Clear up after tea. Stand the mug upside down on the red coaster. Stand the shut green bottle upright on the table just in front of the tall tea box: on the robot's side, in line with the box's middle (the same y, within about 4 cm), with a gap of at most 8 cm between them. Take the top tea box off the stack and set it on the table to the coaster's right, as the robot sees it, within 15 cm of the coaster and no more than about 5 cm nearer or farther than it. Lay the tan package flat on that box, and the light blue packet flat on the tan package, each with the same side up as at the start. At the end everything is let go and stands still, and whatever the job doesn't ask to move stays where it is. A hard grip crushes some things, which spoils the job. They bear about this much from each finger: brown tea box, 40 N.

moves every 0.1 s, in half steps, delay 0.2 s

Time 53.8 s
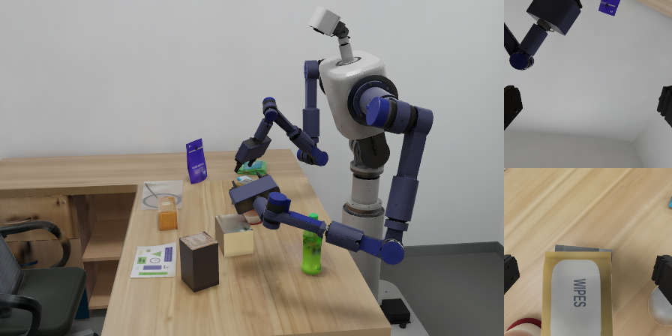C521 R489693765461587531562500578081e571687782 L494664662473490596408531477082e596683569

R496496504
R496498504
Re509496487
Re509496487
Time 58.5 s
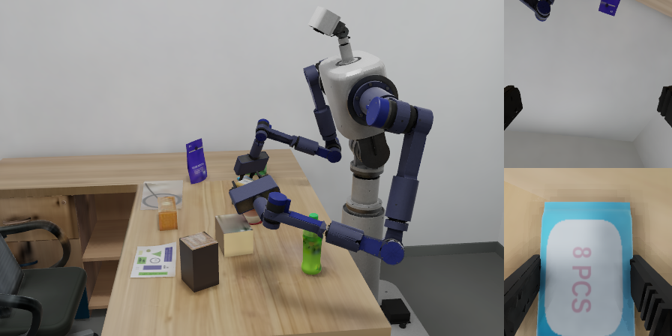C521 R492730826475587543586500550048e592691809 L494664662473490596408531477082e596683569

R500500500500500500495
R500490500500500500495
R500482500500500500506
R500470484
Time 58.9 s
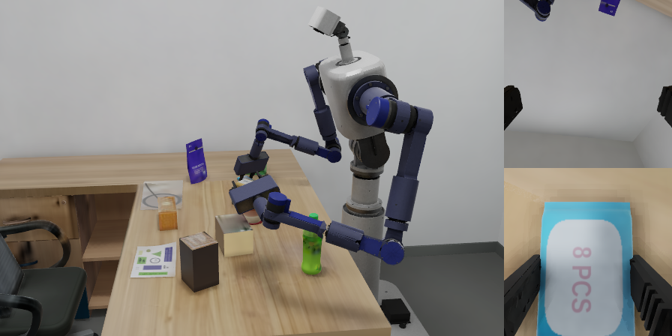C521 R492730826476587543586499550047e592691809 L494664662473490596408531477082e596683569

R501458468
R502448446
R503444430
R502442420
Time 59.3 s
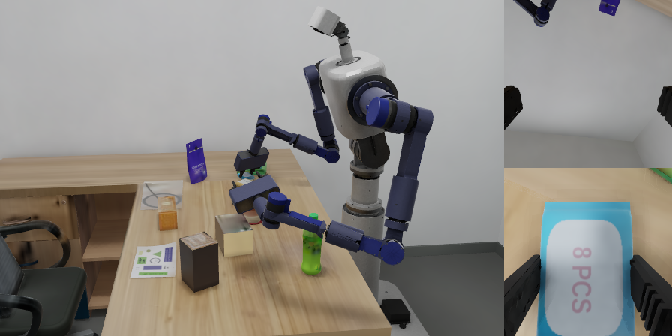C521 R492723822476587544587499550048e589691806 L494664662473490596408531477082e596683569

R503442416
R503442414
R503442414
R503442414
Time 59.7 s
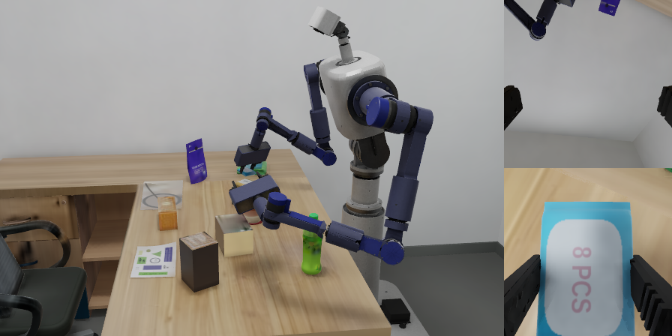C521 R493711805476587544586499550048e583691796 L494664662473490596408531477082e596683569

R503444414
R501468448
R500490484e500494478
Re507498487
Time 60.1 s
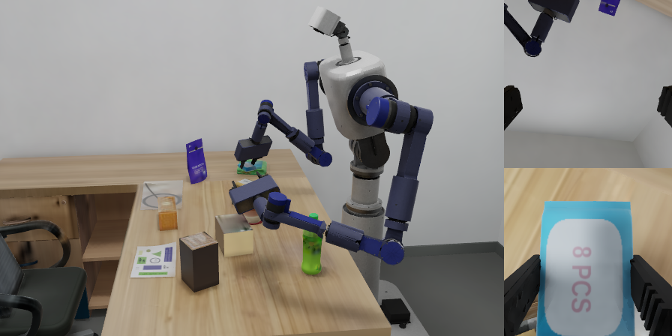C521 R494699788475587543586499551048e576689785 L494664662473490596408531477082e596683569

hold
hold
hold
hold
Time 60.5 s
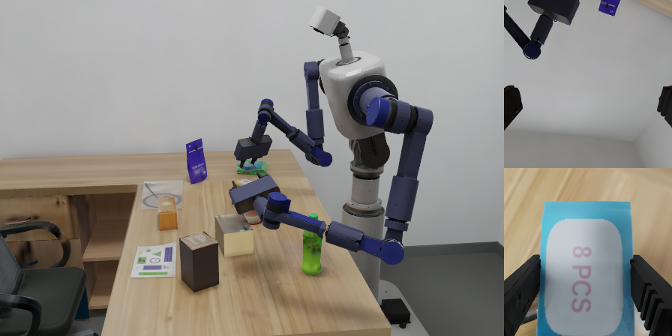C521 R494699787475587543586500550048e576688783 L494664662473490596408531477082e596683569

R496502483500492500500e502500500
R492504439500470500500e508500505
R493506391500448500500e513500509
R502508365500436500500e515500512
R513506373500440500500e513500511
R515504413498460500500e509500509
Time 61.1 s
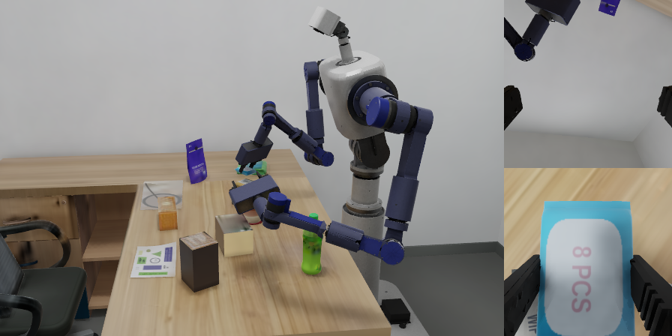C521 R493699771465587535570500571048e577688783 L494664662473490596408531477082e596683569

R508502465498484500500e504500504
R503500494
hold
hold
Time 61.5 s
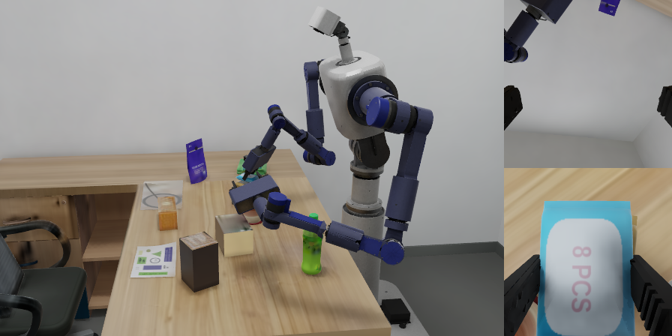C521 R495700757458587525551500586048e579688785 L494664662473490596408531477082e596683569

hold
R500506500
R500512500502502502500
R500512500
R500508500
R500504500
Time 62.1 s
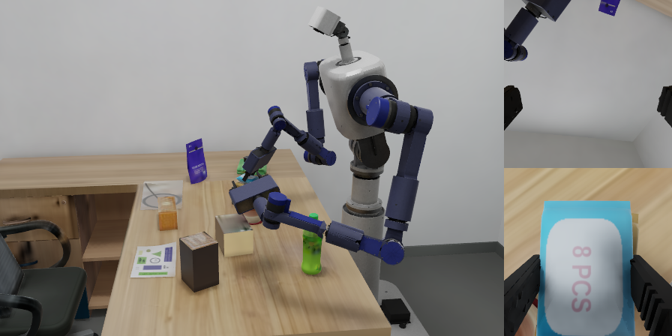C521 R495702757457587526552500586048e580688785 L494664662473490596408531477082e596683569

R500504500
R500502500500500500526
R500500500500500500527
R500500500500500500516
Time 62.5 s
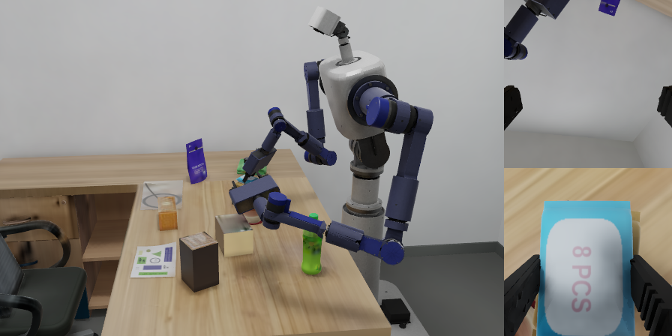C521 R495702757457586526552500586053e580689786 L494664662473490596408531477082e596683569

hold
hold
hold
hold
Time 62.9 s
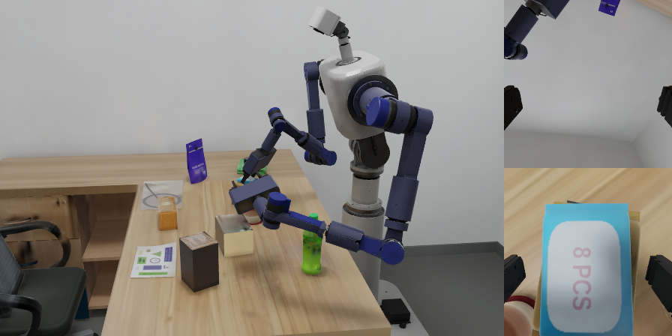C521 R495703757457586526552500586074e580688786 L494664662473490596408531477082e596683569

R504492498
R507484495
R506470499
R504458504
R485448529500500500508
R467444547500500500508
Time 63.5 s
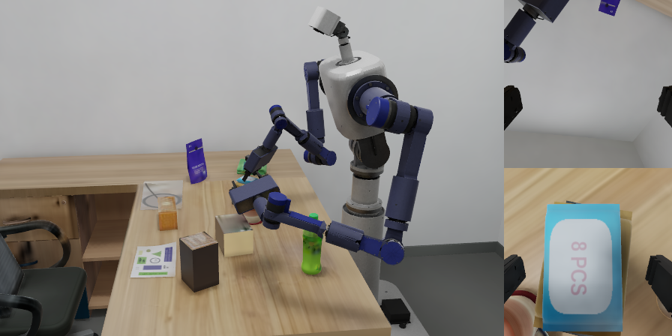C521 R496699757457586527551499586074e578688785 L494664662473490596408531477082e596683569

R458444558e460494480
R455446562e460492476
R453450563
R451450565
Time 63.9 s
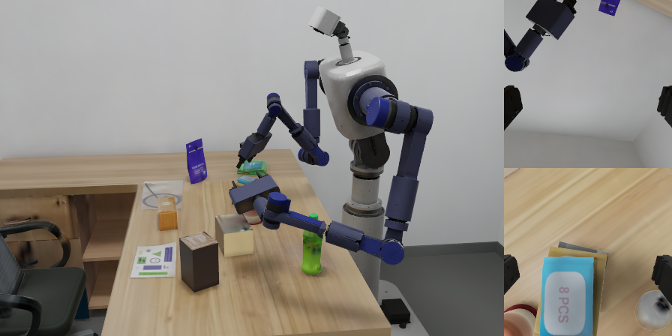C521 R490687767457586527551498586081e570687782 L494664662473490596408531477082e596683569

R472470537e469492485
R491490509e500496482
hold
hold
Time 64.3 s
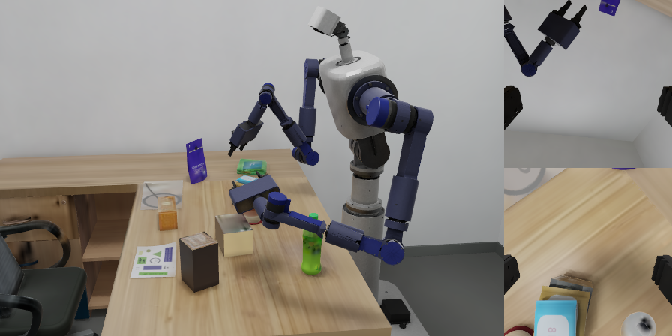C521 R482679776457586527551499586081e561686779 L494664662473490596408531477082e596683569

hold
L502498502e500500500
L510496505495504510500e496498496
L521492510490508519500e493496493
L531486515485510529500e489494489
L540484518482514538500e486492484
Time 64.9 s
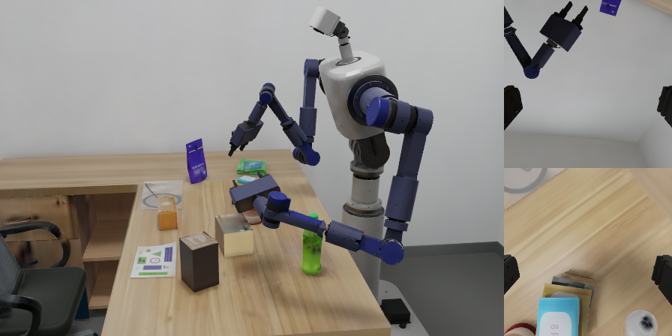C521 R482679776457586526551500586081e562685778 L495664662475491596406526478082e595683568

L548484517479520546500e480490482
L558486518476522552500e476488479
L565488517474526560500e476484475
L569494511473530564500e472482475
